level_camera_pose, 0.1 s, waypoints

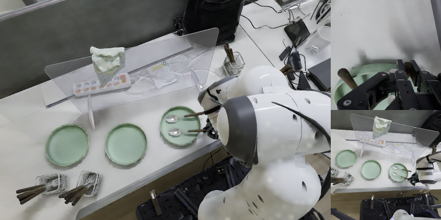R 199 990 302, -31 95 -1, 1 -1 -100, 15. Camera 1039, 0 92 38, 100 0 0
R550747325469595499501499400015

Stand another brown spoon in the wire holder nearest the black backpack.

R550743326469595500501500400000
